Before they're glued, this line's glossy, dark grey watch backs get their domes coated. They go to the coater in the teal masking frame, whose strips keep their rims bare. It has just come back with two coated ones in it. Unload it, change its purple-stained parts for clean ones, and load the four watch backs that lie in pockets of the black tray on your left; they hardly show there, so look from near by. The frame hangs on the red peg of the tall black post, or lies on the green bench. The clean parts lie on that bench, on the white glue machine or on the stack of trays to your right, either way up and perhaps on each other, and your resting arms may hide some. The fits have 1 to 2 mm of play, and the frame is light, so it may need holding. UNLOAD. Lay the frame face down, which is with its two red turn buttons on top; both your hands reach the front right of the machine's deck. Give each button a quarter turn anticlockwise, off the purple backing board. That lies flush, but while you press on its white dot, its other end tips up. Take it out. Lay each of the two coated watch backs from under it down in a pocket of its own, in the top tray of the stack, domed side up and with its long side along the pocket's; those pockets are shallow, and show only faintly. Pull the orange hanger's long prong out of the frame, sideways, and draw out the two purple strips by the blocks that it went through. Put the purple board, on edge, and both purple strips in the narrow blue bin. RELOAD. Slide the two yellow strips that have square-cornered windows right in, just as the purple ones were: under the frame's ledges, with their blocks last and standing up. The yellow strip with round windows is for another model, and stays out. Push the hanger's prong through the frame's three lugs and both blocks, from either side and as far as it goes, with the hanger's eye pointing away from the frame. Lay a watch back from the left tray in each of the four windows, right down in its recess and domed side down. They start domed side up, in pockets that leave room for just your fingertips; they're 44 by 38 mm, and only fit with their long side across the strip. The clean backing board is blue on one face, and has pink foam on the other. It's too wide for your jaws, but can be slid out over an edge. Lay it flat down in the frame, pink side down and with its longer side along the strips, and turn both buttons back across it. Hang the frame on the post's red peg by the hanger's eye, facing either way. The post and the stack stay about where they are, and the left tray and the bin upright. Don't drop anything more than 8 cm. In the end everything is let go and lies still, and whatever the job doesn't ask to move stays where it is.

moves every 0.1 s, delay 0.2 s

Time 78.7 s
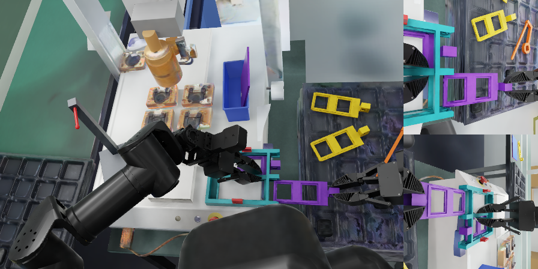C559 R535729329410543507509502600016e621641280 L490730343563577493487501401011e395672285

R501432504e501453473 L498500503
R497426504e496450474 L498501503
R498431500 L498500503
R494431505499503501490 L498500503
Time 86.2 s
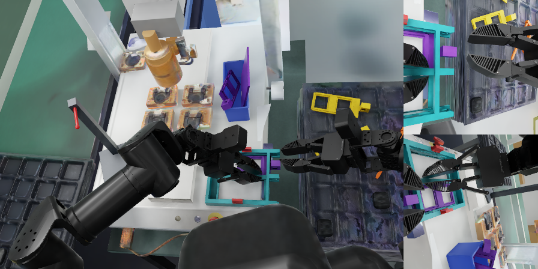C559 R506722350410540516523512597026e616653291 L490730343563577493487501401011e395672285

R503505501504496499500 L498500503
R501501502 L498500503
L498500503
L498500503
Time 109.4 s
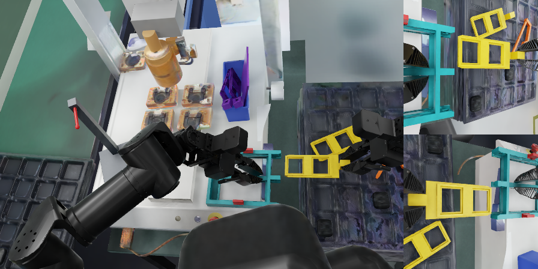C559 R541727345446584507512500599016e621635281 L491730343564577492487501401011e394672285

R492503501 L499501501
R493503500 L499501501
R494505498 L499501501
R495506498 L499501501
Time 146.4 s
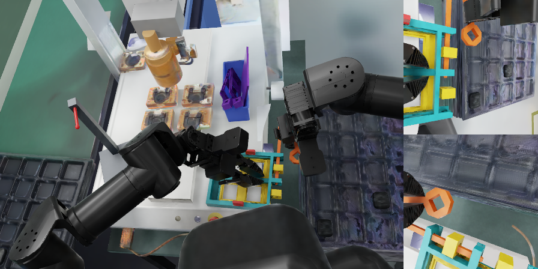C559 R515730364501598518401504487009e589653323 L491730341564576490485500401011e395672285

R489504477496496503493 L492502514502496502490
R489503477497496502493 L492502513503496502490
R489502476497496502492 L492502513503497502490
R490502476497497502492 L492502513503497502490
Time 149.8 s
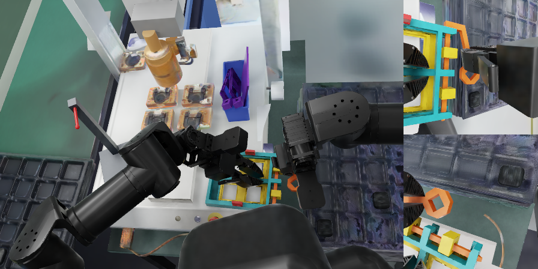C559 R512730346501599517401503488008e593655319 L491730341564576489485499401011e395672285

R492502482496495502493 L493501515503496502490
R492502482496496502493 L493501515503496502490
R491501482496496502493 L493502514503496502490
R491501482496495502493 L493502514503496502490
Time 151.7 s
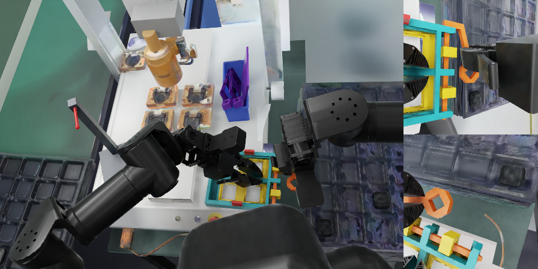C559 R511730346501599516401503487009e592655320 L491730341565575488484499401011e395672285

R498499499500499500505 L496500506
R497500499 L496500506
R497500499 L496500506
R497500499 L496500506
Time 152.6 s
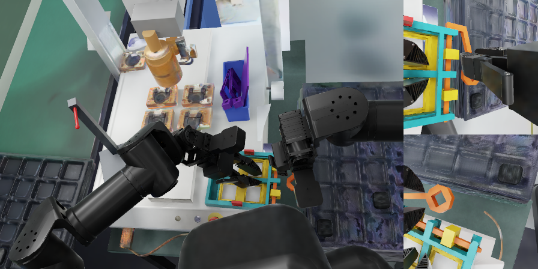C559 R510727345500599516401502487021e592654320 L490730342564576490485499401020e394672285

R501496500 L493483503
L480472496502504500500
L467466489504509502500
L456470481507514504500
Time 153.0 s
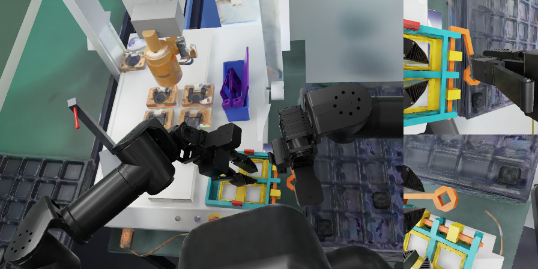C559 R510723345500599516401502487021e593653320 L486727342563577489484499401022e392669284

Re500493502 L451476474509518505500
Re500492502 L447480470509518505506e471489468
L448480471509518505506e474491467
L449482471508518505506
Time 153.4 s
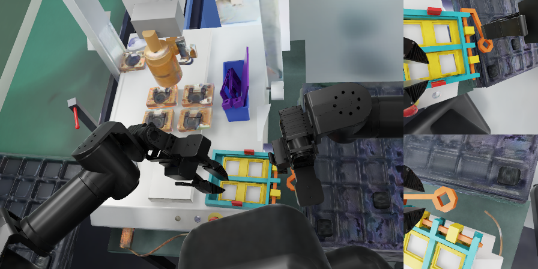C559 R510723345500599516401502487021e593652320 L470717334557581484466505406022e381662277

L447483471508519505500
L445485474509519505505
L443488476509519506500
L442493478509519506505
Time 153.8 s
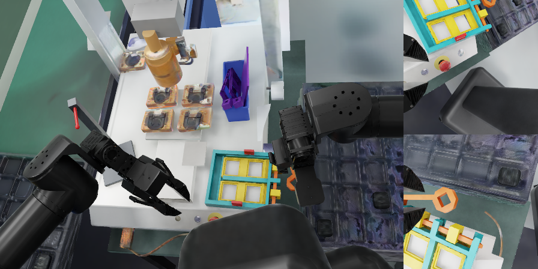C559 R510723345500599516401503487021e593651320 L444710320543588479438512423029e370656261

L441496481509519505500
L439501483508519506509
L439505484508518506507
L439510486508518505505
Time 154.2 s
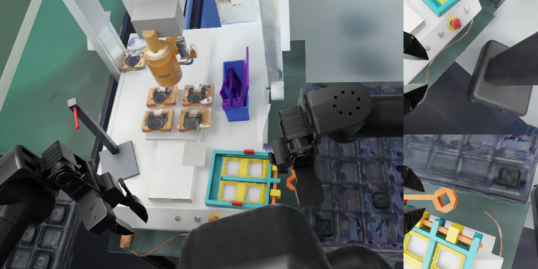C559 R510723345500599516401503487021e593651320 L419708310529594480417514447035e365652251

L439514488508518505500
Re500494502 L440517490508518506500
Re500493502 L440518491508517506500
L442519492508515507500
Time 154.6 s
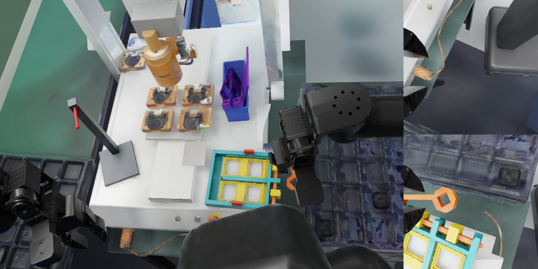C559 R510723345500599516401502487021e593651321 L393713304516598485404511475041e364650246

L467511496504509502500
L466509497504512500500e496444498
L448511497507518503500e496455486
L428515492509522505500e495470470
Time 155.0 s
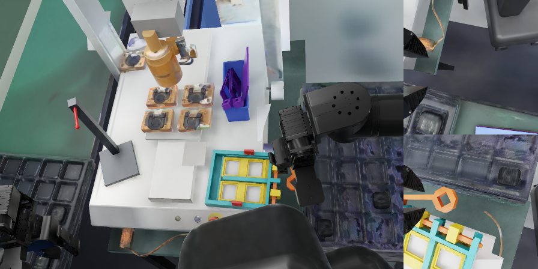C559 R510723345500599516401502487021e593649321 L375721301507599491401506492041e364647245

L427513491508521505500e496480466
L432508493508520504500e497487466
L447500496506517503500e498490472
L463495498504514502500e499493479
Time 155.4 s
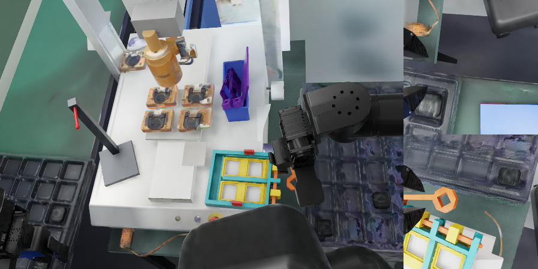C559 R510723345500599516401503487021e593649321 L364727299502600496400503503041e363640241

L481494500503510501500e499496487
L496496501501504500500
L501498502
L501498502
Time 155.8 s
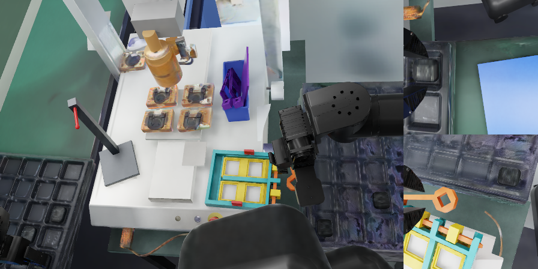C559 R510723345500599516401502487021e593649321 L353727298500600500401500516041e362638235

L501498502
L501498502
L501499501
L501499501
hold
L501501500
L501502500
L502503500
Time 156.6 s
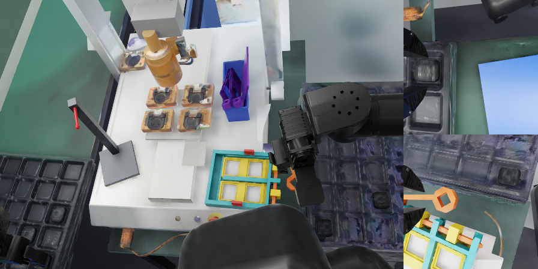C559 R510723345500599516401502487021e593649321 L353727298500600500401500517041e362638235

L502504499
L501505499
L501503499
L501503498
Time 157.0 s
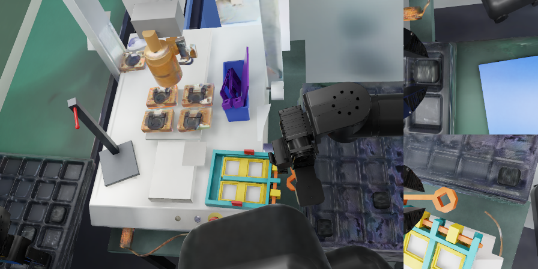C559 R510723345500599516401502487021e593649321 L353727298500600500401500517041e362638235

L501504498
L501505499
L501505498
L501505498
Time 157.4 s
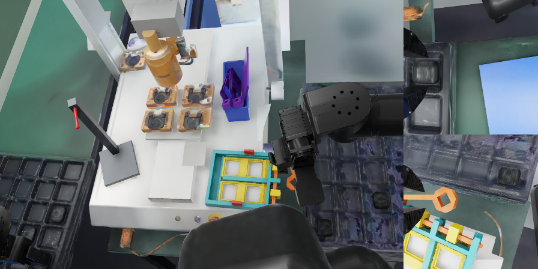C559 R510723345500599516401502487021e593649321 L353728298500600500401500517041e362638235

L501505499
L500505498
L500505499
L500505499
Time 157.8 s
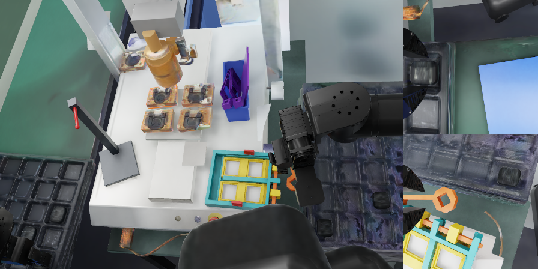C559 R510723345500599516401502487021e593649321 L353730298500600500401500517041e362639236

L500505499
L500504499e500495500
L501504499e500495500
L500502499
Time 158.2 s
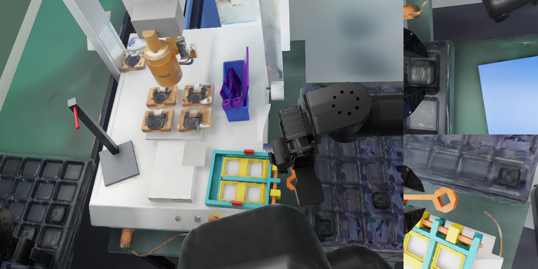C559 R510723345500599516401502487021e593649321 L353731298500600500401500517041e362639236

L500503499
L500504499
L500504499
L500500500
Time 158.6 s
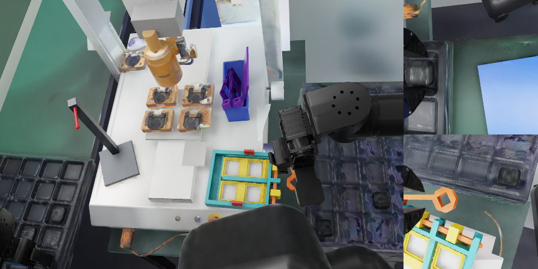C559 R510723345500599516401502487021e593649321 L353732298500600500401500517041e362638236

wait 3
L501502499
L501504498
L501503498
L501503498
L501503498
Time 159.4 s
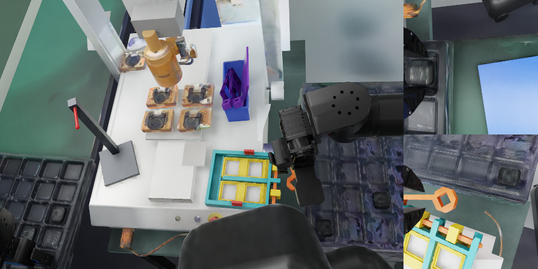C559 R510723345500599516401502487021e593649321 L353732298500600500401500517042e362638236

L501503498
L501503498
L501503498
L501503498
L501503498
L501502498
L501501498
L501501498500500500494
L501501498500500500494
L501501498500500500495
L501501498
L501501498
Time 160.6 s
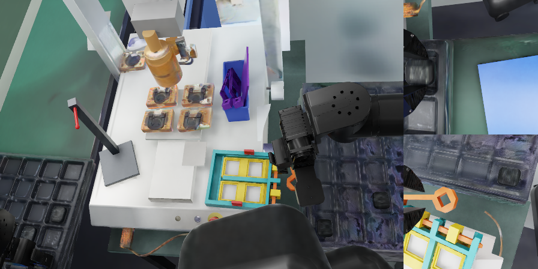C559 R510723345500599516401502487021e593649321 L353732298499600501401499517038e362638236

L501501498
L501501499500500499463
L501501499500500499463
L501501498500500500465
L501501498500500500465
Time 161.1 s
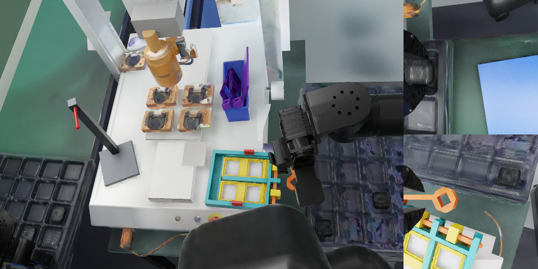C559 R510723345500599516401502487021e593649321 L353732298500600501401500517037e362638236

L501501499499500500465
L501501499
L501501498
L501501498
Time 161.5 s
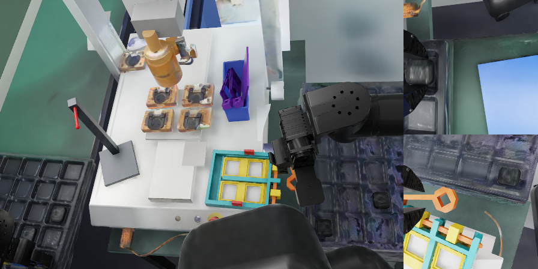C559 R510723345500599516401502487021e593649321 L353732298499600501401499517037e362638235

L501501499
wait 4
L501493499
L501485499
L515475507501499495490
L528470515502498490490
L543474521503497484490
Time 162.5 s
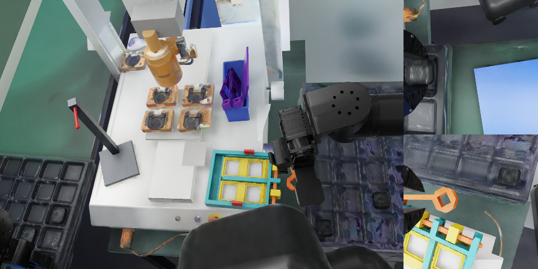C559 R510723345500599516401502487021e593649321 L356729296502600499401503516037e362637236

L553481523503495481490
L555484524502495481490
L554485523501496481490
L555485522501496480490
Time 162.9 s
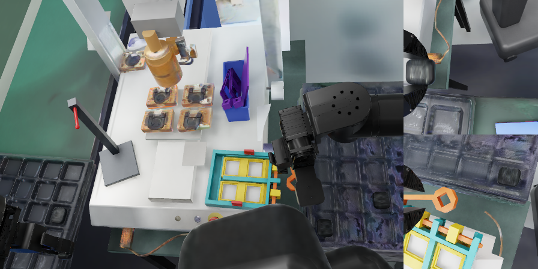C559 R510723345500599516401502487021e593649321 L377720303528596502405528511037e362635239

L555485522501495480490
R497498500499499505500 L555486522501495480490
R494495499497499509500 L555487521502495480490
R490488498495498517506 L556488520501496480490
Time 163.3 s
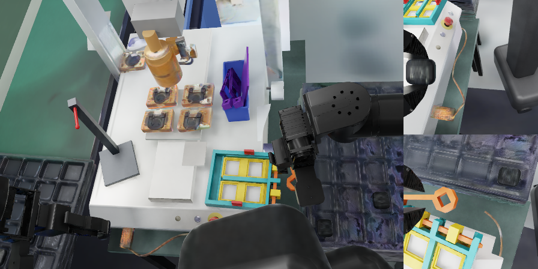C559 R510723345499599516401501486021e593649320 L402713312557582506418557506037e363635246

R486484497493497525506 L558488519500496480490
R487481499492497528509 L559488519501496480490
R485480499492497530507 L558489518501496480490e503520512
R486480499491497530509 L559488517500497480490e505523514
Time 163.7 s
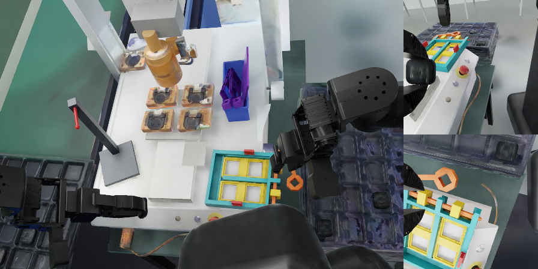C559 R504717343468595506406469483026e601647314 L427706321579560513439580502037e364638251

R487481499491496530506 L560487518501497479490
R487482500491497530508 L561486518501496479490
R487483499491497529506 L560487517501496479490
R486483498491496529509 L557488516501497480490
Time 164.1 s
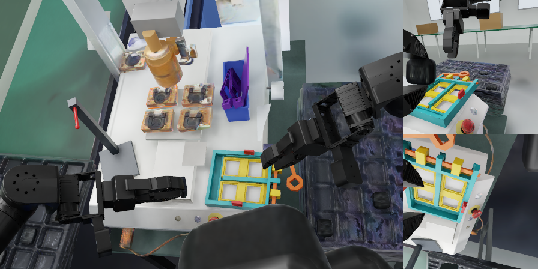C559 R496707341428569491433428484035e606647309 L452700330593532519467594500037e367646257

R485482497491496530506 L555489515500497482490e516532521
R485483498491496530510 L540492511500498487490e513527514
R485484497491496529507 L525495507500499491490
R480490496493498519505 L511497506501499496490
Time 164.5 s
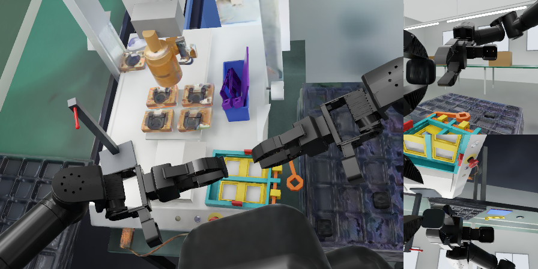C559 R489697339406527479474404492044e604653310 L475695336597506524494600500037e371656264

R475497494496499510500 L503499503
R479497495499499505500 L500499502
R486501496
R494501499
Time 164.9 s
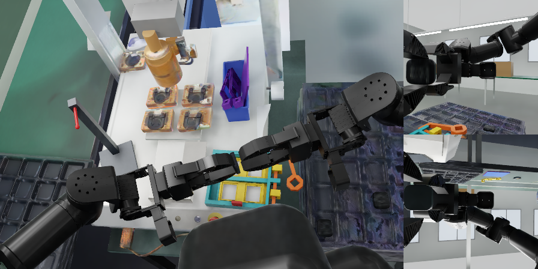C559 R480693337403500475500400500050e598660313 L479694337597500525500600500037e373659266

R497500498
hold
hold
hold
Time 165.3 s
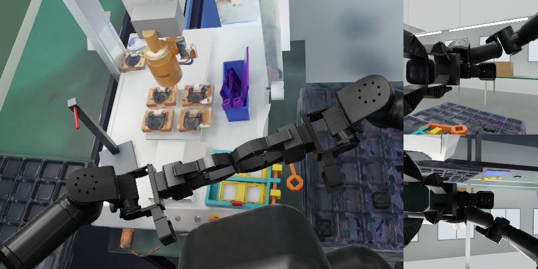C559 R478693337403500475500400499050e596661314 L479694338597500525500600500037e373659267

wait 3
R500500500499500500489
R500500500500500500489
R500500500500500500492
hold
hold
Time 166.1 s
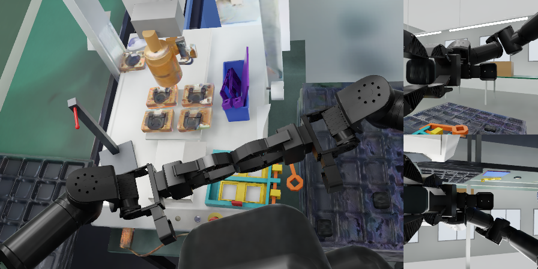C559 R478694337403501475499400500043e596661314 L479694338597500525500600500037e373659267

hold
R500499500500500500460
hold
R500499499500500501460
R499499499500500501462
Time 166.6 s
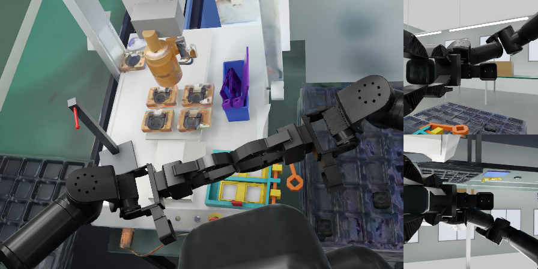C559 R478694337403501475499400500041e596661314 L479694338597500525500600500037e373659267

R499498499500500500463
R499498498500499500463
R499498498500499500463
R499499499
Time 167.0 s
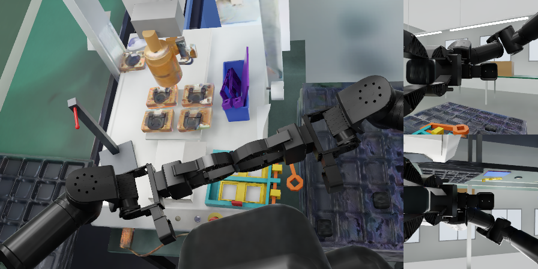C559 R478694337403501476499400500038e596661314 L479694338597500525500600500037e373659267

R499499499
R498499499
R498499499
R499499498
R499499498
R499499498
R499499498
R499499498 L501500499500500500514
R499499498 L501500499500500500506
R499499499
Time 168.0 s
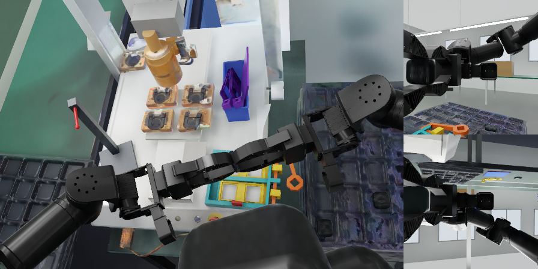C559 R478694337403501476499400500038e596661314 L479694338597500525500600500037e373659267

R499500499
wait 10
L493499497
L486499495
R500503502500501496490 L467502492500501504500
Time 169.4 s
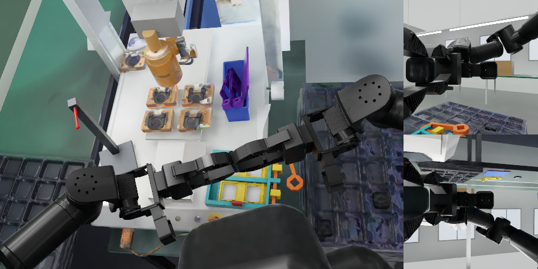C559 R478693337403500475500400500037e596661314 L479694338597500525500600501042e373659266

R500506504500502492490 L452504490500502508500
R498511507501504484490 L441506491500502513500
R497516509501505477490 L439507489499502517500
R497516509502505473490 L437507490499502518500e491487481
